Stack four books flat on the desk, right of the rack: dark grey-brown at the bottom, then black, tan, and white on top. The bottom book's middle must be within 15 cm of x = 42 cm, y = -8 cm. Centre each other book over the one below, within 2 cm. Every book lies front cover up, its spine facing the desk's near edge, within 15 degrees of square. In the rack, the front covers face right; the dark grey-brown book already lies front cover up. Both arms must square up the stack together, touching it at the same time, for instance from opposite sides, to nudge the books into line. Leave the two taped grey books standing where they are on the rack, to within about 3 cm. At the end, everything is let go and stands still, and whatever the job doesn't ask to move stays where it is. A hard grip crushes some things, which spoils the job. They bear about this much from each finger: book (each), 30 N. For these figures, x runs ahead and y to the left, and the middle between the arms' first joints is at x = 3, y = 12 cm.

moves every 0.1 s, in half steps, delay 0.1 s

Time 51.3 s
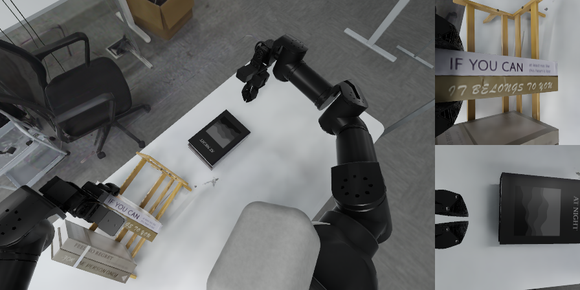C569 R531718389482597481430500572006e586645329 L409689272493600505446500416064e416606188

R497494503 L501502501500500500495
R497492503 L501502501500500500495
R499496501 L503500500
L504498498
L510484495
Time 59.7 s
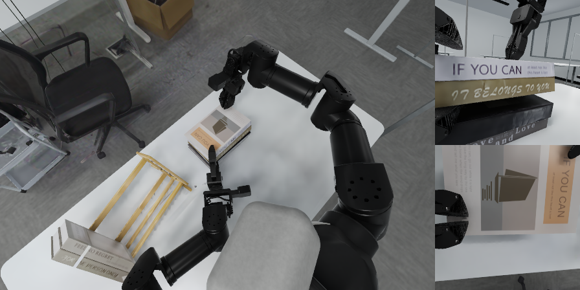C569 R505716379481596482430499572006e579642331 L493718332494516599512598485080e451676209

R503504497 L500498479504500501500e499512475
R503504500 L503502473506500500500e504516471
R503504500 L503514470507500498500
R501504499 L500510473508500500500
L501514469507500501500
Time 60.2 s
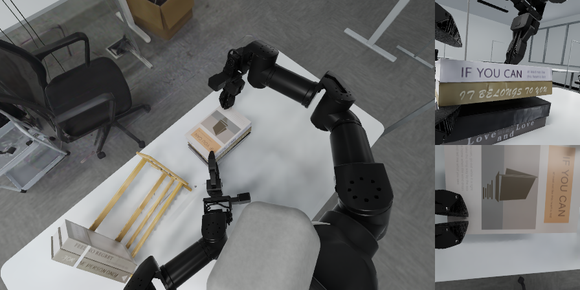C569 R505717379481596482430500572006e579642331 L493718326495510599511599491084e451678203

L503514464510500501500
L503512462510500501500
L503512462507500501500
R500502500 L503506470
L503504479503500500500
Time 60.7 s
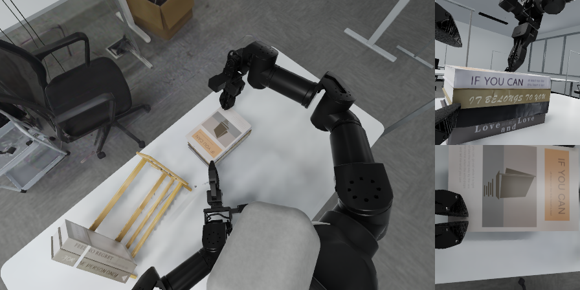C569 R506718378481597482430500572006e579642331 L493721317494503600510599498084e451681197

R497500500 L501500490
L501504496
R497502500
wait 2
R504492504 L497510494499496501492
R515482508 L494518492499492501492
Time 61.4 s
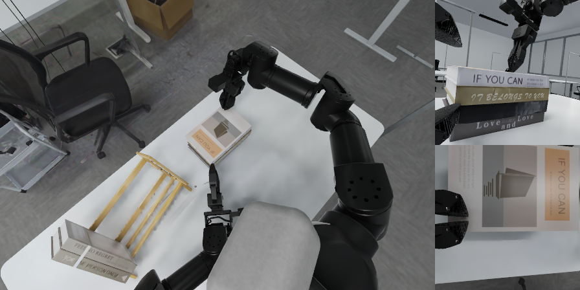C569 R506718378481597482430500571006e580642331 L493721316493502600510600499083e453682196

R543480515500500500516 L492528488497488503480
R563482520501500501516 L488532486496484504483
R579510515501502499532 L484534491496484504476
R581534509503500497524 L481530497496484504483
R559560494507500493530 L471524511496482504482
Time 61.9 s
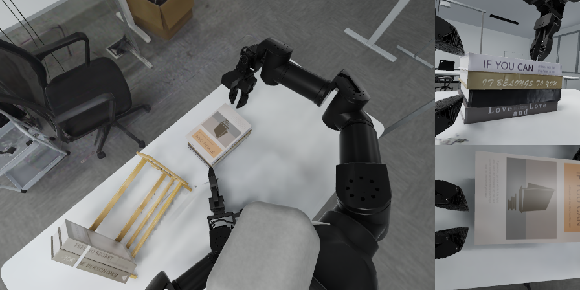C569 R521719381483597483430500571035e588641330 L489729313481504598506600497055e459686196

R540574485509502490519 L467520524496482504488
R518582471509498490522 L463512534496482504487
R516584471511498488515 L462510539496482504492
R507568474509498490515 L470508535497486503492
R502552474507500493509 L480506531497490503495
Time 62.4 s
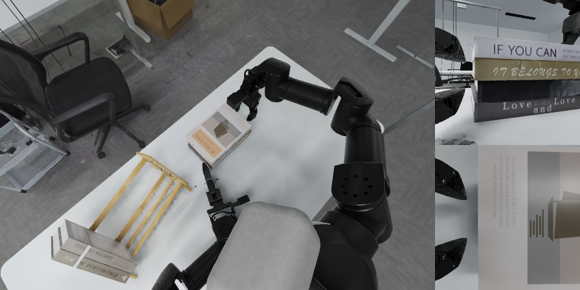C569 R528738377492599492430500572064e593644327 L481732321466506594503600494038e467687202

R495526485503500497506 L494504522499494501500
R491510486 L504500517
R490498493 L509500514
R488496492 L512500514
R488498492e500510494 L512500514
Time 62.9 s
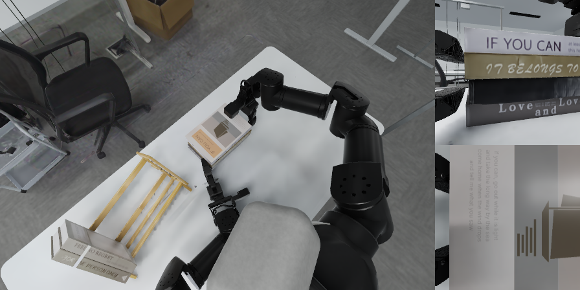C569 R526742374494600494431500572070e593646326 L482733325464506593502600494036e472687206

R490498493e500510494 L510500512
R491498495 L509500508e515504498
R491496495 L509498505e514504497
R490496493 L507500504
R490496493 L507498504
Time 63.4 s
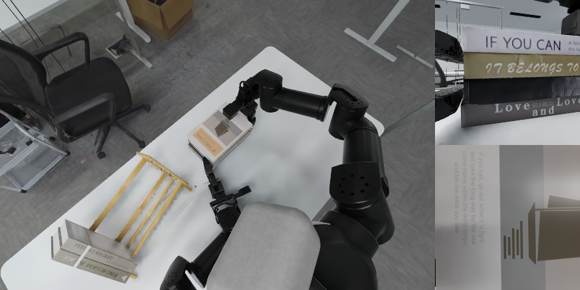C569 R526742373494600494431500572070e593647326 L482733326463506593501600494035e474687206

R490496493 L507498504
R490496493 L509498505
R490496493 L509498505
R490496493 L507498504
R490496493 L509498502
R490496493 L510498504
R490496493 L510498504
R490496493 L509498502
R499492501 L505498494
R508490510 L501496487
R518466522 L507492463
R525444531 L513492441
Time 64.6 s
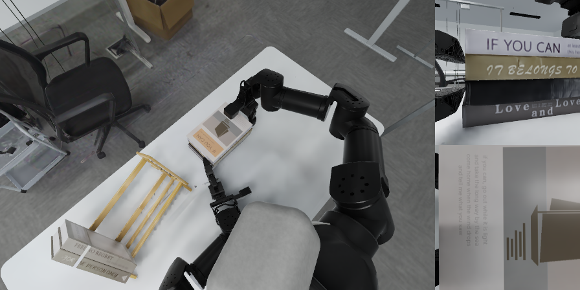C569 R528741374495600493430501571070e594645326 L482732323463506593501600494035e473688203

R520404534 L531492428
R514380526 L540486423
R508370527 L537488442
R508376524 L528494461
R504408517 L512496481
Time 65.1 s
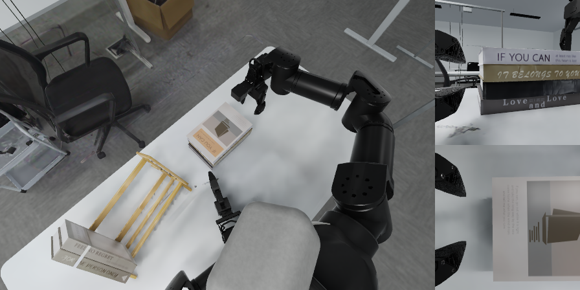C569 R534715380495600493430502572070e599637327 L489729308464506593502600494035e471690195

R501436514 L504500493e509506484
R499470504 Le508504488
R497484506 L497506497
R496494502 L497502500
R496494502
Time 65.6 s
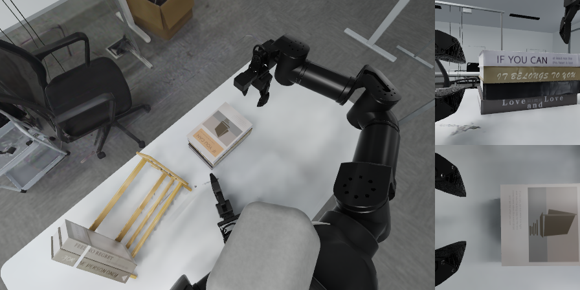C569 R534708381494600494430501572070e601634327 L490730306464507593502600494035e472691192

R496494502
R499494501
R499496501
hold
hold
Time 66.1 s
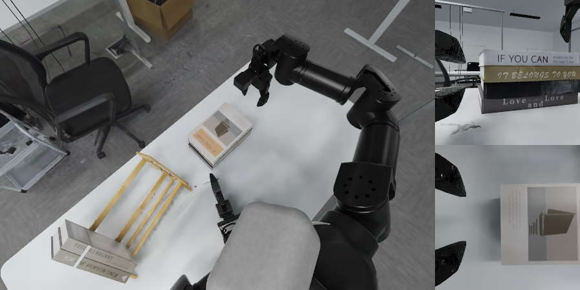C569 R534707381494600494430500572070e601634327 L490729307464507593502600494035e472691192

hold
hold
hold
hold
hold
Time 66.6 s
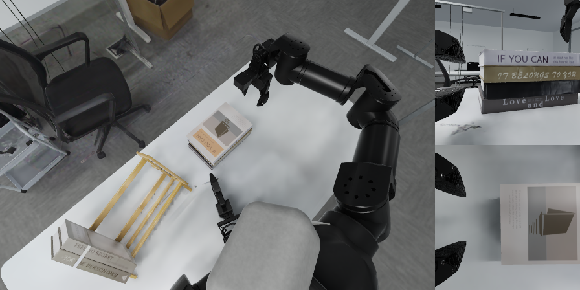C569 R534707381494600494430500572070e601634327 L490729307464507593502600494035e472691192

hold
hold
hold
hold
hold
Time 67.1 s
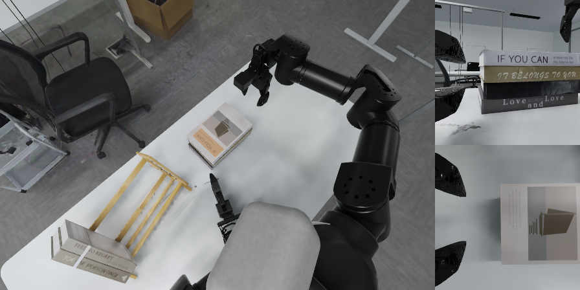C569 R534707381494600494430500572070e601634327 L490729307464507593502600494035e472691192

done
